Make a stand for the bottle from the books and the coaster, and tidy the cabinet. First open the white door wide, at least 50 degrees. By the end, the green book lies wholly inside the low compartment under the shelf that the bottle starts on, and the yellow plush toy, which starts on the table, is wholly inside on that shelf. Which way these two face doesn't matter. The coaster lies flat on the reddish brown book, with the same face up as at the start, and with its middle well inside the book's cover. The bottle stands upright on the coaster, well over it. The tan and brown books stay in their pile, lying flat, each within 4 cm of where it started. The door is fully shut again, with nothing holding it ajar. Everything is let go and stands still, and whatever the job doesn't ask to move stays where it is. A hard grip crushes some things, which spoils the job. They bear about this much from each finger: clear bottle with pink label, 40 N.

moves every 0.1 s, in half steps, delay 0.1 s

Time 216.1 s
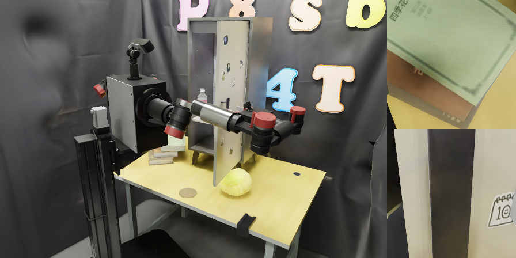C520 R544591557429493570570500571069e552588451 L454656716526594520561500421070e409648690

R508492494
hold
hold
L506510496500500502500e502504494
L521540481498500510500e505512476
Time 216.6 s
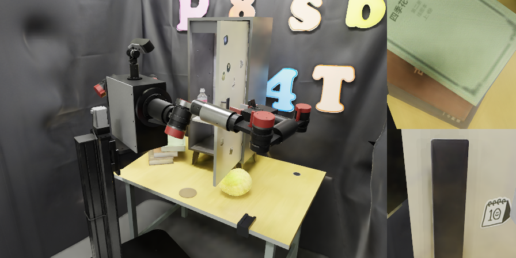C520 R547589555430493571571500570069e551587450 L455656716526595520561500421070e410648689

L536576462497500520500e508522456
L545600444503502526500e509528438
L547610432509506526500e509530426
L544606424513512525500e508528420
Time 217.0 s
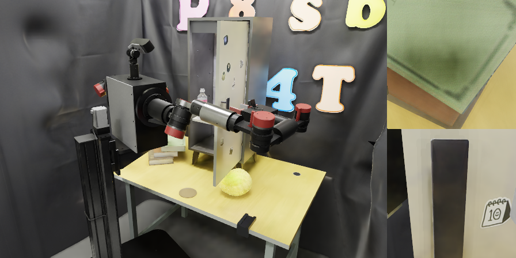C520 R547589555430493571571500570069e551587450 L464676706509597521558512420070e411653678

L538590424515514521500e507522426
L531566435513514515500e505514440
L520538461510510508500e504508464
L507514484504504502500e501502486
